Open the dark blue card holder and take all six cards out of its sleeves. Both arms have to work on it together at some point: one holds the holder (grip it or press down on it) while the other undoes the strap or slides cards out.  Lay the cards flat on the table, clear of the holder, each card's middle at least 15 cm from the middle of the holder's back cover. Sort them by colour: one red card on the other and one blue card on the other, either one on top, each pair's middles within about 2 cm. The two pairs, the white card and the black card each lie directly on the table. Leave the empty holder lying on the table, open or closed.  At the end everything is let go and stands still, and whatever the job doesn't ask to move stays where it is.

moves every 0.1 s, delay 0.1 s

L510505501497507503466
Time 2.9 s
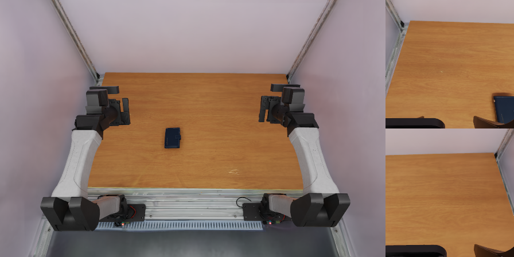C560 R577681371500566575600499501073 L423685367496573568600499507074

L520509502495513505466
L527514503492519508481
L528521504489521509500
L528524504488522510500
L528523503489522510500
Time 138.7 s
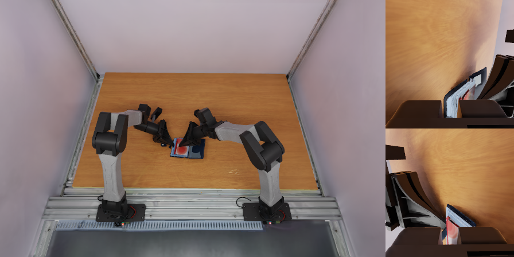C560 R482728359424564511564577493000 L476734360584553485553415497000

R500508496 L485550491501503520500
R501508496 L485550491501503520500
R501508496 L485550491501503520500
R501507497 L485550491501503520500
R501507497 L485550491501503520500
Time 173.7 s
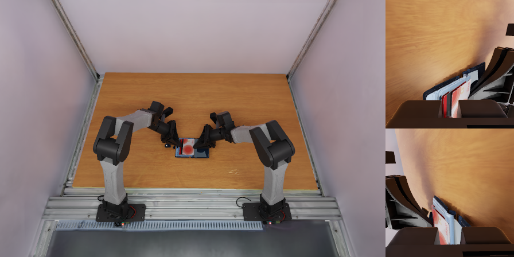C560 R500731358415552507552585496003 L486731356572568485569427500000

R512495497 L488528501502500512500
R513494497 L488528501502500512500
R512494497 L488528501502500512500
R512493497 L488528501502500512500
R513492497 L488528501502500512500
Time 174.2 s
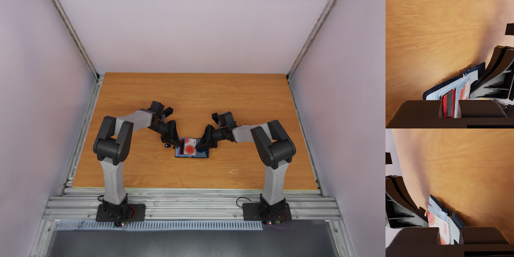C560 R502731358416553507553585494001 L486731356572568485569427500000

R512492496 L488528501502500512500
R509492496503499501500 L488528501502500512500
R506492495503499501500 L488528501502500512500
R505492494503499501500 L488528501502500512500
R505492494502499501500 L488528501502499512500
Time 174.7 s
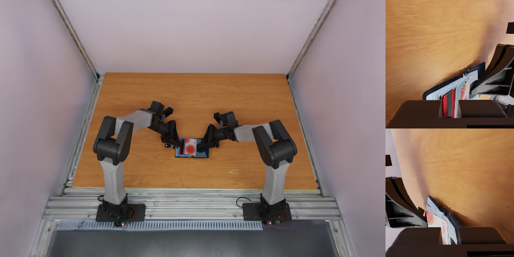C560 R504731358416553507553585494000 L486731356572568485569427500000

R505492495502499502500 L488528501502500512500
R503493497 L488528501501500512500
R502497498 L488528501501500512500
R501499499 L488528501502500512500
L488528501502500513500
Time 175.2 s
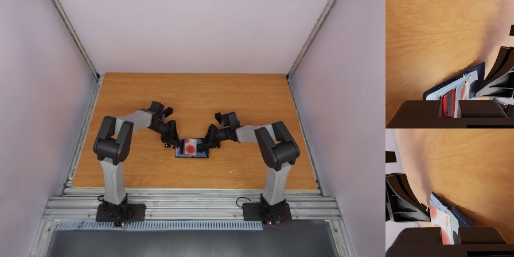C560 R505729357415552507552585496000 L486731356572568485569427500000

L488528501502500513500
L487528501502499513500
L487528502502499513500
R499500500501500501514 L487528501502499513500
R499501500501500502512 L487528501502500513500
R498501500500500502510 L487528501502499513500
R498502499499500502500 L487528501502499513500
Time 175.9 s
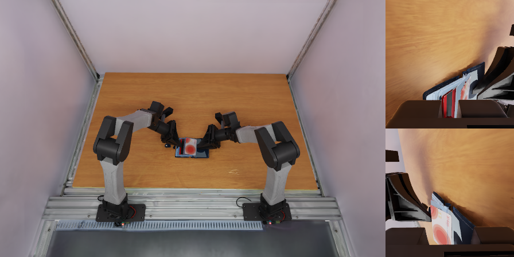C560 R505729357414551508551586498013 L486731356572568485569427500000

R497503499 L488528501502500513500
R496505498497500501500 L488528501502500513500
R495507498496501500500 L487528501502499513500
R494509498496501500500 L487528502502499513500
R496510497495501499500 L487528501502499513500
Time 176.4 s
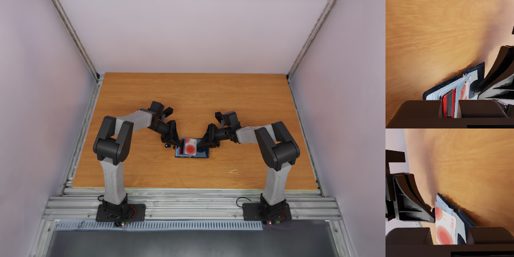C560 R504728358413548509548588501011 L486731356572568485568427500000

R497511496494500498500 L487528501502500513500
R498512495494500498500 L487528501502499513500
R498511496495500498500 L488528501502500513500
R497511496495500498500 L488528501502500513500
R497511496495500498500 L487528501502499513500
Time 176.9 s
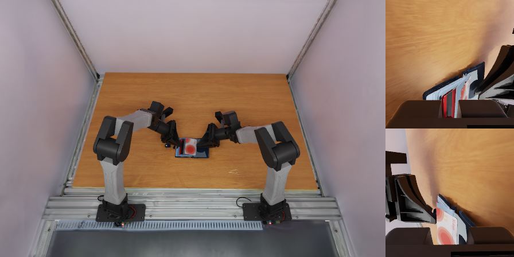C560 R504728358413547510548588501011 L486731356572568485568427500000

R498511496495500498500 L487528502502499513500
R498508497496500499500 L487528501502499513500
R499504500 L487528501502499513500
R499501502 L487528501502500513500
R499500502 L488528501502500513500
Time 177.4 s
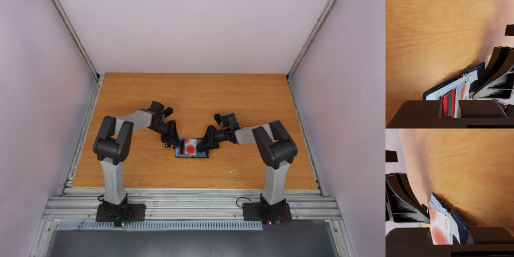C560 R504731357413549507549587496011 L486731356572568485568427500000

R499500502 L488528501502500513500
R499500502 L487528501502499513500
R499500502 L487528502502499513500
R499499502 L487528501502499513500
R499499502 L487528501502499513500
R499499502 L487528501502499513500
R499499502 L487528501502500513500
L488528501502500513500
L487528501502499513500
L487528501502499513500
R498501502 L487528501502499513500
R496502502 L487528501502500513500
R495503501 L487528501502500513500
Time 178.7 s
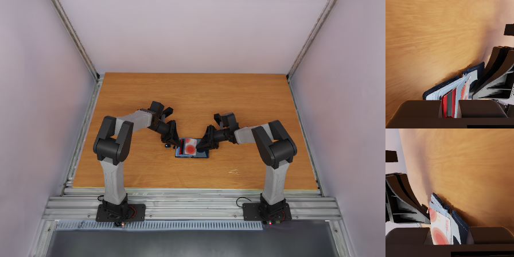C560 R503731357413549507548587497011 L486731356572568485568427500000

R495504501 L487528501502499513500
R497503500 L487528501502499513500
R499503500 L487528501502499513500
R500503500 L487528501502499513500
R500503500 L487528501502499513500
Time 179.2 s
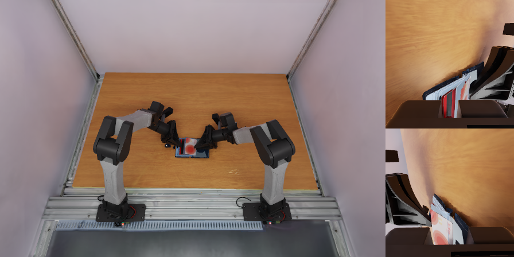C560 R502731357413548507548588497011 L486731356572568485568427500000

R500503500 L487528501502499513500
R500503500 L487528501502499513500
R501503500 L487528501502499513500
R501503500 L487528501502499513500
R501503500 L487528501502499513500
R501503500 L487528501502499513500
R501502500 L487528501502499513500
R500502500500501499489 L487528501502499513500
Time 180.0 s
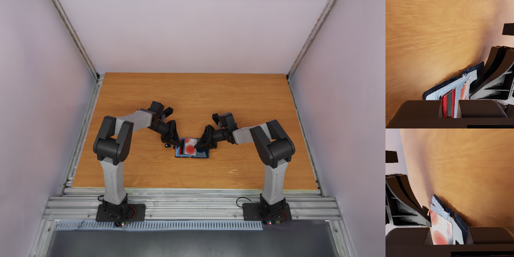C560 R501731358413548507548588496011 L486731356572568485568427500000

R500502500500500499489 L487528501502499513500
L487528501501499513500
L487528501502499513500
L487528501502499513500
L487528501502499513500
L487528501502499513500
L487528501502499513500
L487528501501499513500
L487528501501499513500
L487528501502499513500
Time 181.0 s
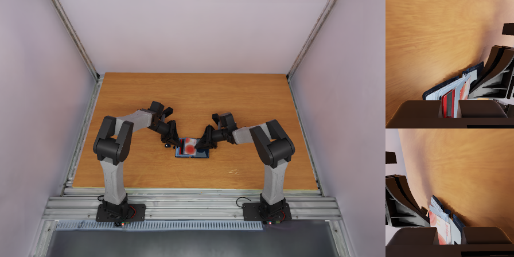C560 R501732358413549508549587496004 L486731356572568485568427500000

L487528501502499513500
L487528501502499513500
R503499499 L487528501502499513500
R505497498 L487528501502499513500
R508496498 L487528501502499513500
R511495498 L487528501502499513500
R515493497 L487528501501499513500
R518492496 L487528501502499513500
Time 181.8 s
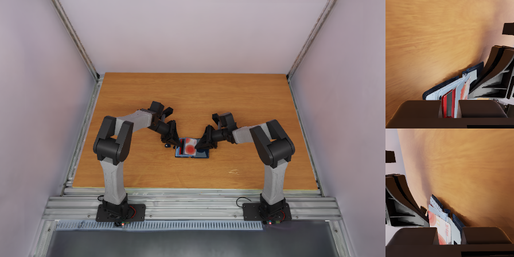C560 R502732357414550507550587497004 L486731356572568485568427500000

R522490496 L487528501502499513500
R524489497 L487528501502499513500
R524487498502501502498 L487528501502499513500
R522486497503501503498 L487528501501499513500
R519485497503501503498 L487528501501499513500
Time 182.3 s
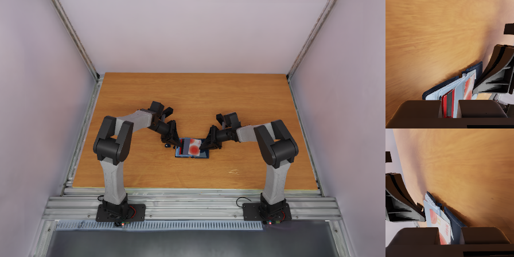C560 R508732357415552506551586495002 L486731356572567485568427500000

R514485497503500503498 L487528501502499513500
R512484497503500504499 L487528501502499513500
R512483497503500504499 L487528501501499513500
R514482496502500504499 L487528501501499513500
R514481496502500504499 L487528501502499513500
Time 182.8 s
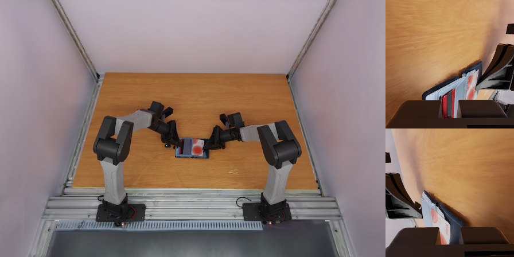C560 R512732357415553506552585495001 L486731356572567485568427500000

R510481497503500505499 L487528501502499513500
R507481497503500506499 L487528501501499513500
R505482496503499506499 L487528501501499513500
R504482496502499506499 L487528501502499513500
R503481497502499506499 L487528501502499513500
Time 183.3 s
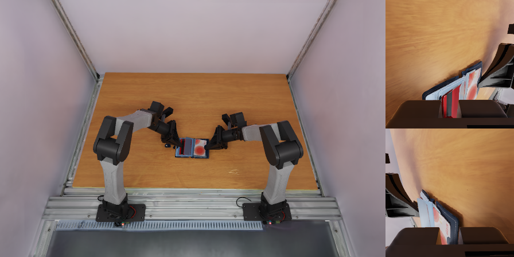C560 R514732357416553506553585495001 L486731356572567485568427500000

R503481497502500506499 L487528501501499513500
R503484497502500505499 L487528501501499513500
R501489498501500503500 L487528501502499513500
R500495499 L487528501502499513500
L487528501501499513500
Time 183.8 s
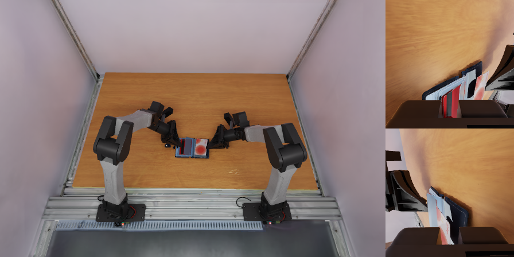C560 R515727356413549507549587497000 L486731356572567485568427500000

L487528501501499513500
L487528501502499513500
L487528501502499513500
L487528501501499513500
L487528501501499513500
L487528501502499513500
L487528501502499513500
R511499499 L487528501501499513500
R522498497 L487528501501499513500
R532497497 L487528501502499513500
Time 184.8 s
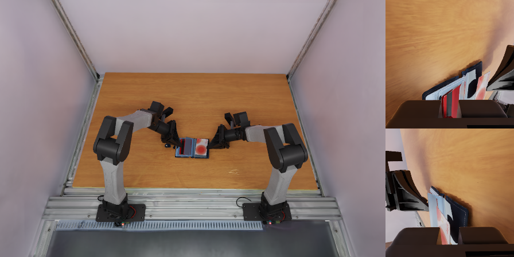C560 R517727356413550508549587495000 L486731356572567485568427500000

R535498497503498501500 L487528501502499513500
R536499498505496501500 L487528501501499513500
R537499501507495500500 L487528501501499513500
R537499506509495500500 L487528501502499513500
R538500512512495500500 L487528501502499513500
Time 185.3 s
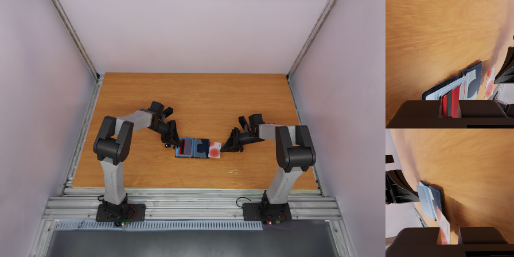C560 R533727352415552506550585485000 L486731356572567485568427500000

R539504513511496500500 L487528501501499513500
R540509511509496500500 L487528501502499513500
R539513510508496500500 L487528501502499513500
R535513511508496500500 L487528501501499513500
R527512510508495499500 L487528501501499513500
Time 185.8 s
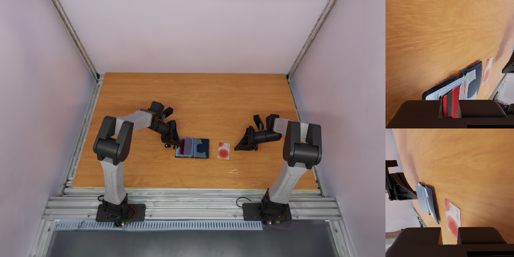C560 R550726354415551509550586488000 L486731356572567485568427500000

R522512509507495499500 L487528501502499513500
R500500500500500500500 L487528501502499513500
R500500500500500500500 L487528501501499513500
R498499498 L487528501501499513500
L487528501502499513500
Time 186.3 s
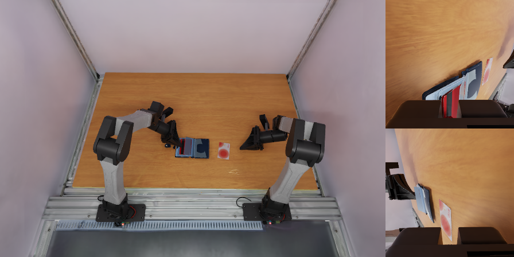C560 R555727355414550511550586492000 L486731356572567485568427500000

L487528501502499513500
R491490499500498500514 L491519500502499510500
R483480499500497500511 L494511499502500506500
R474475500501496499510 L497505500502500504500
R468476500500496499500 L499499501502500502500
R467483500 L499497501503500502500
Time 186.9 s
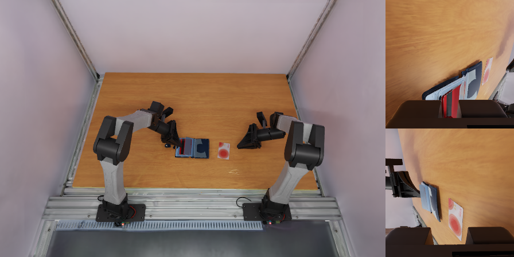C560 R550721355415551510551586495010 L486731356573567485568427500000

R470489500498499500500 L499495501503500502500
R474493498496500500500 L499494501502500502500
R483496497495500500500 L499494501503500502500
R486498497496500500500 L499494501503500502500
R487500498 L499494501503500502500
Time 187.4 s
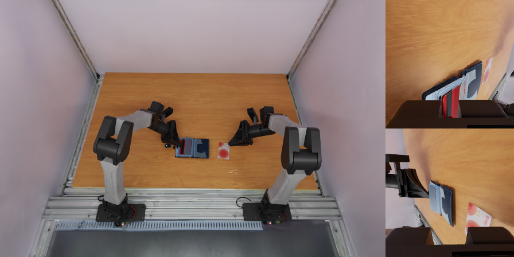C560 R540717356415551508551586498010 L486731356573567485568427500000

R486500498 L499494501503500502500
R487500497498499499500 L499494501503500502500
R488501498 L499494501503500502500
R489502498 L499494501503500502500
R489502498498498499500 L499494501503500502500
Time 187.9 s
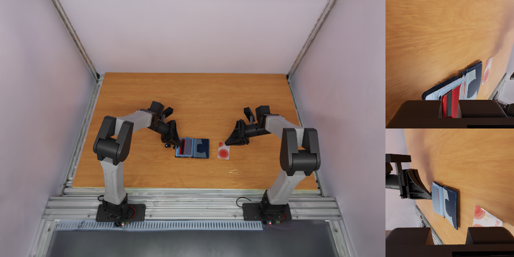C560 R536717356414551508551586498010 L486731356573567485568427500000

R491502497 L499494501503500502500
R494502499 L499494501503500502500
R496503500 L499494501503500502500
R497503501 L499494501503500502500
R498503501 L499494501503500502500
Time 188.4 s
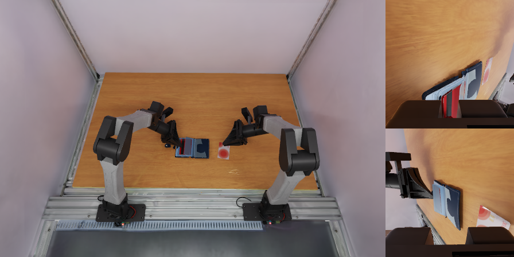C560 R534716355414551506551586497010 L486731356573567485568427500000

R498503500 L499494501503500502500
R498503501 L499494501503500502500
R499502501 L499494501503500502500
R500502502 L499494501503500502500
R500502502 L499494501503500502500
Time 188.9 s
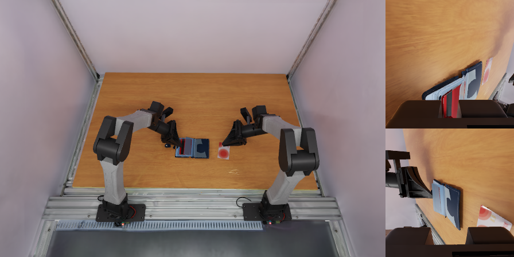C560 R533717355414552506551586497010 L486731356573567485568427500000

R500501502 L499494501503500502500
L499494501503500502500
L499494501503500502500
L499494501503500502500
L499494501503500502500
L499494501503500502500
L499494501503500502500
L499494501503500502500
L499494501503500502500
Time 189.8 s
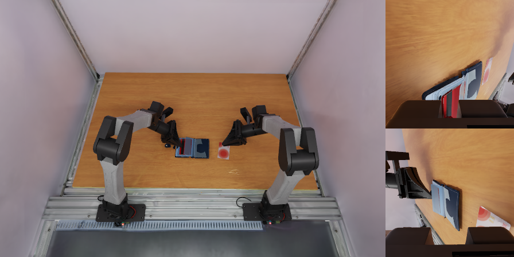C560 R533717355415552506552585497010 L486731356573567485568427500000

L499494501503500502500
L499494501503500502500
L500494501503500502500
L502494501503500502500
L503494501503500502500
L504494501503499502500
L503494502503499502500
L503494501502499502500
L503489502503499502500
L503485502503499502500
L503481502503499502500
L503476502503499502500
L504477504504499501500
L505477507505500500500
L506478508506500499500
L507478508506500499500
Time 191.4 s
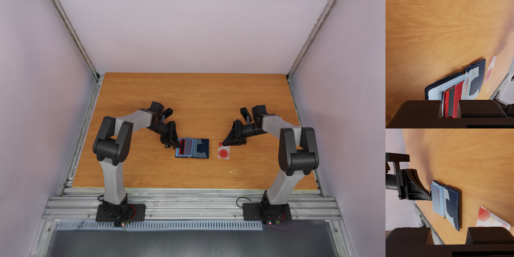C560 R533717356415552506552585497010 L485731354570569483570429503000

L507478509507500499500
L507477509507500498500
L507478509506500498500
L506480508505499497500
L504486504502499497500
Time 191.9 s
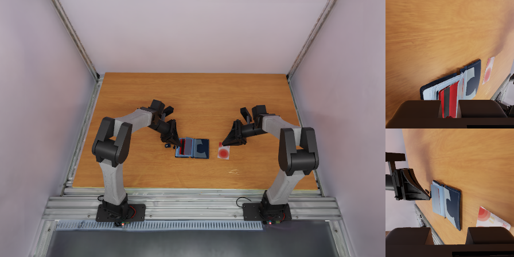C560 R533717356415552506552585497010 L486728356569571486571430499000

L503494501
L502499500
L502499499
L502499500
hold
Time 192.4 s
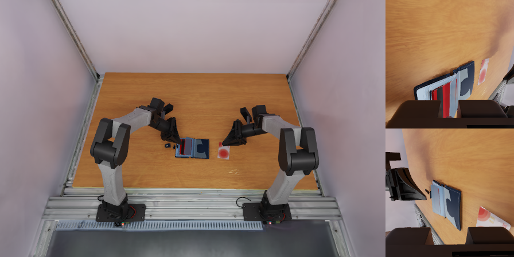C560 R533717356415552506552585497010 L486726357570570488571429499000

L502506500
L503513501
L503517499
L503521495497501501500
L501521492495500502500
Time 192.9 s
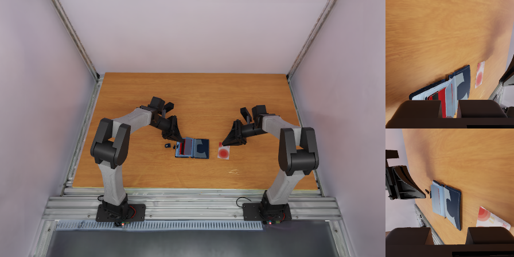C560 R533717356415552506552585497010 L488725359572569491569427495000

L499520490494500502500
L502519489493500502500
L506520489493500503500
L510519488493500503500
L512517489493500503500
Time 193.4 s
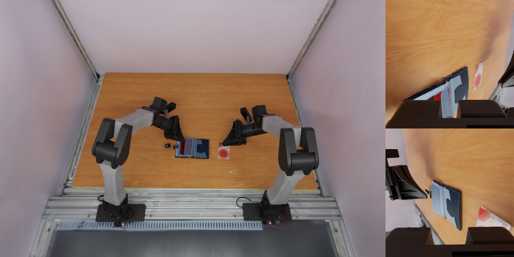C560 R533717356415552506552585497010 L491725359573568491568427494000

L513514491494499503500
L514511494494498503500
L518509495495498504500
L521507497496498504500
L525509499497498504500
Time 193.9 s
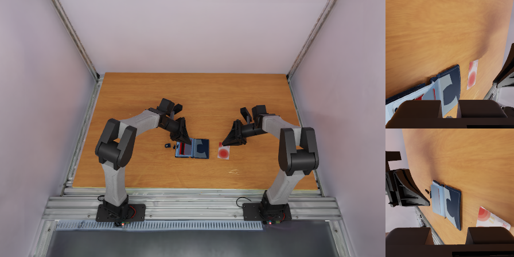C560 R533717356415552506552585497010 L499724356573567488567426495000

L526512500496497504500
L525519500496497505500
L524524499495497506500
L520528500496497506500
L517531500496497505500
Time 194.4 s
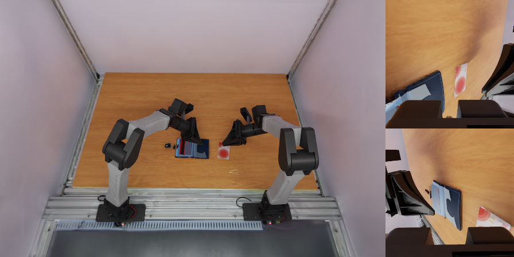C560 R533717356415552506552585497010 L511723355573567487567426494000

L508527501497496505500
L500523502496496505500
L490510503497497505500
L484502504497498505500
L471498505498498504500
